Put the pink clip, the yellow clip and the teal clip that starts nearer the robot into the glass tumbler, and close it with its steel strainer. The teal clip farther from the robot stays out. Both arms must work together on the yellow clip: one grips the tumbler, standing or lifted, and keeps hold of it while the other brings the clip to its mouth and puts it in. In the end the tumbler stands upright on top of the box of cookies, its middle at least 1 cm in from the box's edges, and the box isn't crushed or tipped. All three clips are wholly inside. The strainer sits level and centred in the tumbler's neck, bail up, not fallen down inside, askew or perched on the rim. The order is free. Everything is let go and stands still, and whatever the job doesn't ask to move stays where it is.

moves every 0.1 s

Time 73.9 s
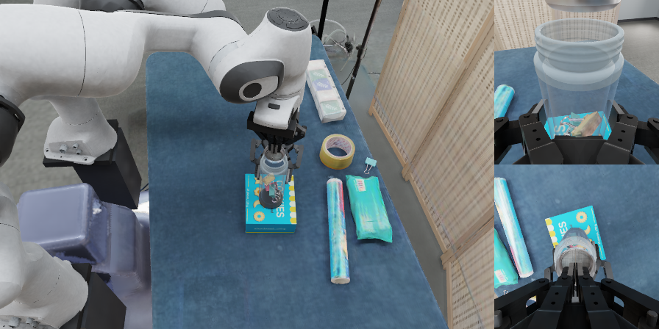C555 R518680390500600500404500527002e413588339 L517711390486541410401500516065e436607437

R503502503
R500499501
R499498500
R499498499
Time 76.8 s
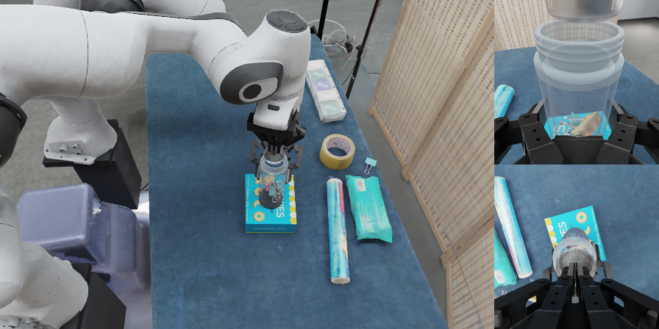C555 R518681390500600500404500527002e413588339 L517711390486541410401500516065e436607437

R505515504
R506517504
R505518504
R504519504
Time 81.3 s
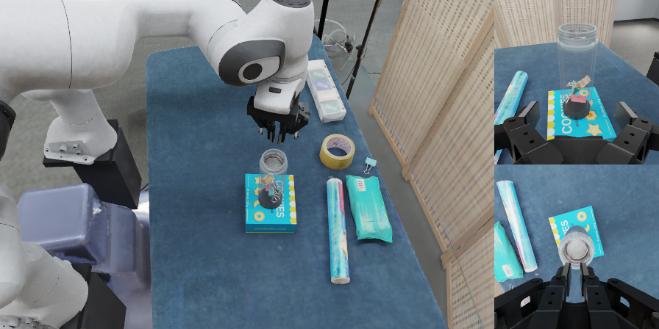C555 R518670391500600500404500527012e412587338 L522704419486541410401500516085e438608448

L501502500
hold
hold
L500498501
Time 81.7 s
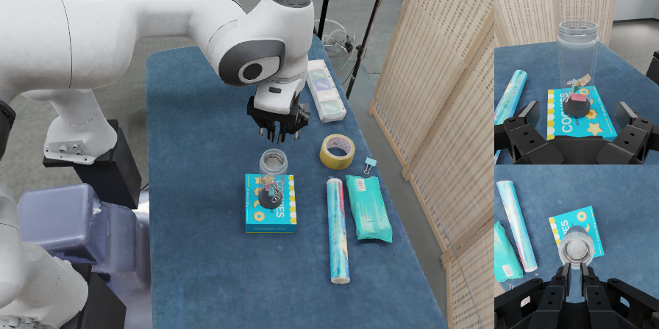C555 R518670391500600500404500527012e412587338 L522704419485541410401499516085e439609448

L500498501
L499498501
hold
hold
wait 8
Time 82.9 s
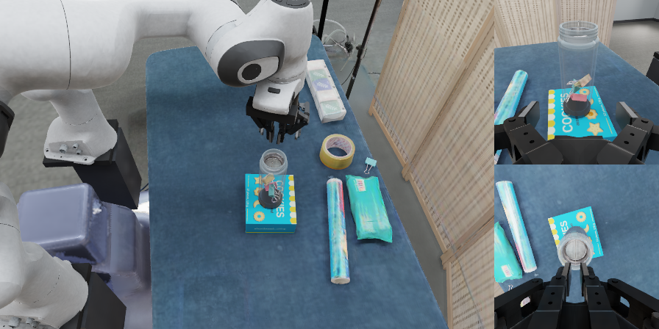C555 R518670390500600500404500527012e411587338 L522704419485541410401499516085e439609448

hold
hold
hold
hold
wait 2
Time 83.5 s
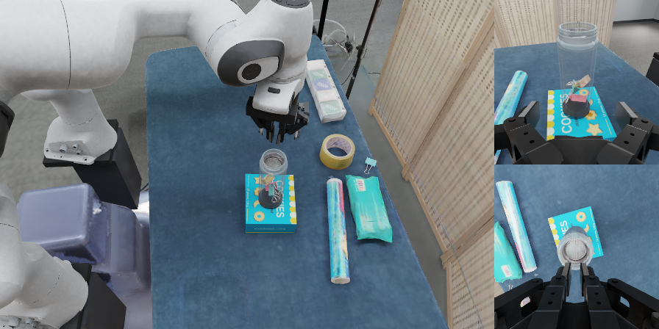C555 R518670390500600500404500527012e411587338 L522704419485540410401499516085e438609448

hold
hold
hold
hold
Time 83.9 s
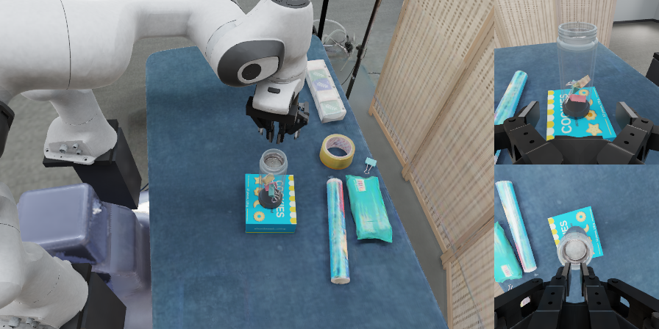C555 R518670391500600500404500527012e411587338 L522704419485540410401499516085e438609448

done
